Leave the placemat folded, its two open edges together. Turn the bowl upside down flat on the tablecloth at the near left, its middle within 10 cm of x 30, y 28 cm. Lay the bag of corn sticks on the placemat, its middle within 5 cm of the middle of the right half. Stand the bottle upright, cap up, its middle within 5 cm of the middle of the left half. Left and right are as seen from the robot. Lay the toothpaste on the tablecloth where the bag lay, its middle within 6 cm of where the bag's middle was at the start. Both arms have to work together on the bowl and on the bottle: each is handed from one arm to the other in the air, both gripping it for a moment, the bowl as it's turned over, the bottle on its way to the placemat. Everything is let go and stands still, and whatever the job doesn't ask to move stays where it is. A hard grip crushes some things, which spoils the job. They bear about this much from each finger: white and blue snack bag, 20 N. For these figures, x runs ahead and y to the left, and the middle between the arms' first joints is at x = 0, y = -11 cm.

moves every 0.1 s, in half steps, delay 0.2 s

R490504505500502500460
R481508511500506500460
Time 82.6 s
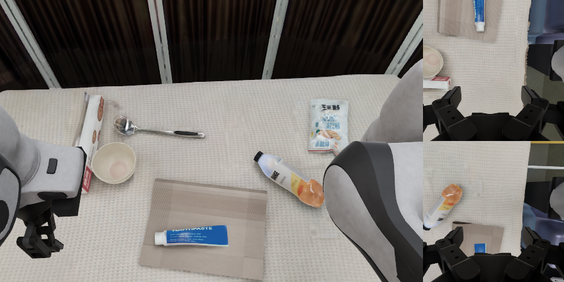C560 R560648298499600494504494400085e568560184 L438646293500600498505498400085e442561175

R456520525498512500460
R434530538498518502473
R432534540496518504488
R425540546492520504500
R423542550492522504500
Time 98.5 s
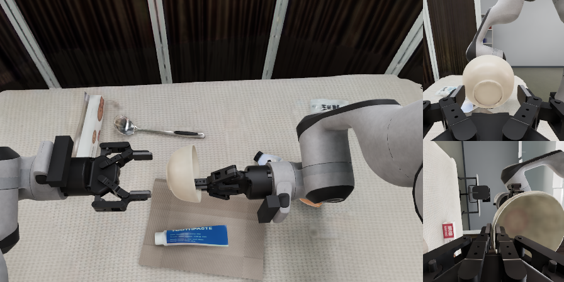C560 R491674321401488490511401504006e575575275 L472656319600504504504499400074e439561249

R504472508505510514494 L499504514502498494500
R504472508505510512494 L499504512
R504476504503508510494 L499504512
R502484500502506506494 L499504510
R500492494 L499504510
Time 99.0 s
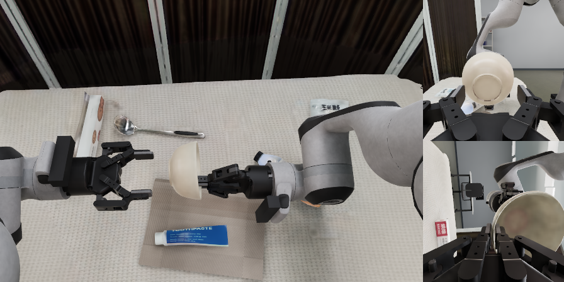C560 R491672323402482493517402502006e577577276 L472657320600502504504499400074e440562251

R498498492 L500506508
R499500490 L498506506
R498500494 L500506504
hold
hold
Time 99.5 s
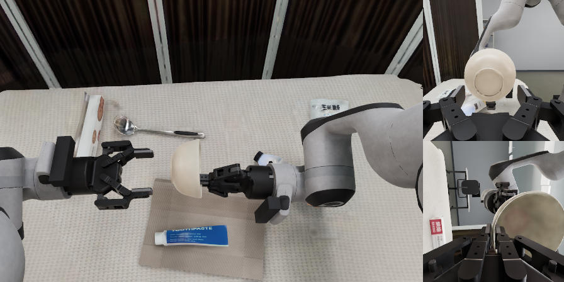C560 R491670323402480495520402501006e577577276 L472657321600500505505500400074e440563253

hold
L500496498
L500496498
L500496498
L500496498
L500496498
L500496498
L500496498
L500496498
L500496498
L500496498
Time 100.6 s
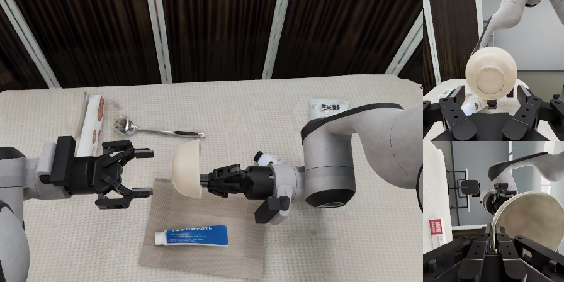C560 R491670323402480495520402501006e577576276 L472658322600500505505500400074e440563254

L500496498
L500496498
hold
hold
hold
hold
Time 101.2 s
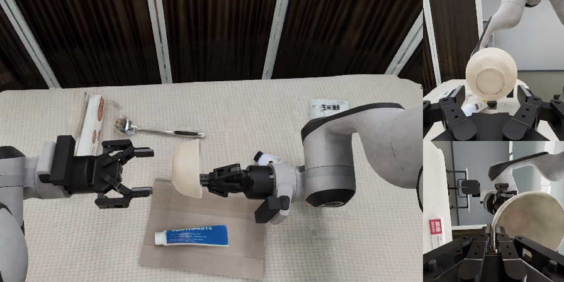C560 R491670323402480495520402501006e577576275 L472657322600500505505500400074e440563253

L500502496
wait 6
L506502502
L512502503
L526500504
L536500504
L540498506
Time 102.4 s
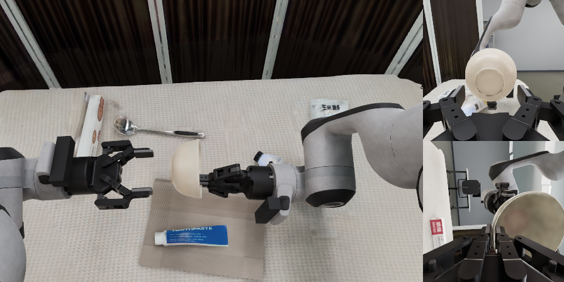C560 R491670323402480495520402502006e577576275 L472657321600500505505500400074e440563253

L540498508
L528498508
L524500507
L523500509
L525500510
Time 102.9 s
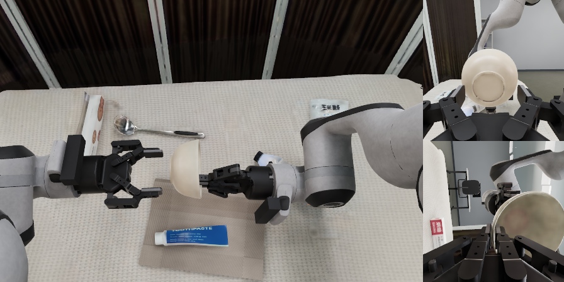C560 R491670323402480495520402502006e577576276 L478657321600501504504500400074e441562252

L527498510
L523498509
L519498509
L514500507
L512500507
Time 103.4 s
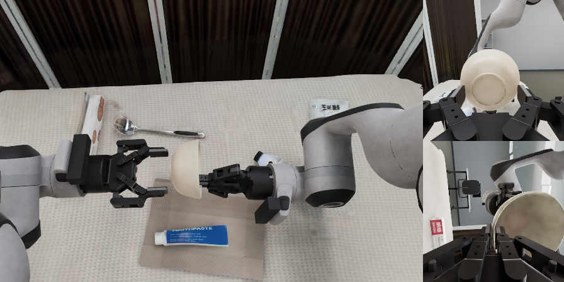C560 R491670323402480495520402502006e577576276 L480657322600501504504500400074e442562251

L510500507
L510500507
L510500507
L508500504
L504500502
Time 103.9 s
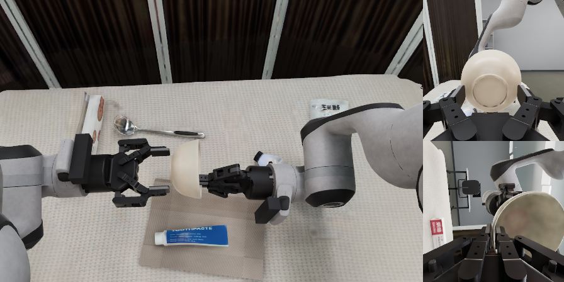C560 R491670323402480495520402502006e577576275 L481657322600500505505500400074e442562251

hold
hold
hold
L498500500500500500466
L498500500500500500466
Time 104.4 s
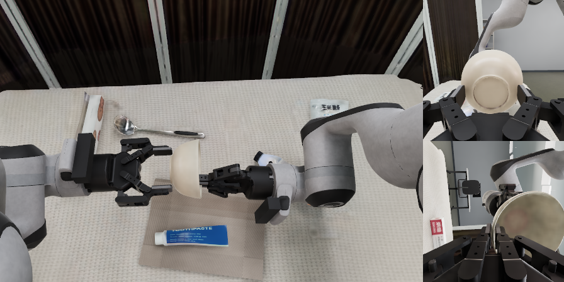C560 R491670323402480495519402502006e577576275 L482657322600500505505500400074e442562251

L498500500500500500466
L498500500500500500481
R496498496 L500500500500502500486
R496498496 L500500500500502500486
R496498496 L500500500500502500486
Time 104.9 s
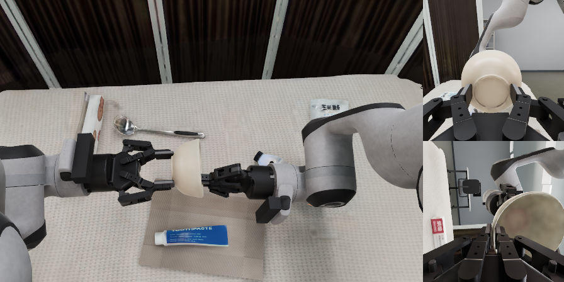C560 R492670323402481495519402502006e577576275 L481657323600500506506500400054e442562251

R496498496
R496498496
R496498496
R496498496
R496498496
R496498496
R496498496
R496498496
R496498496
R496498496
R496498496
R498498496
R498500496502498500528
R498500496502498500528
R498500496502498500528
R504500500500500500516
R512504507
R517504509 L496504498
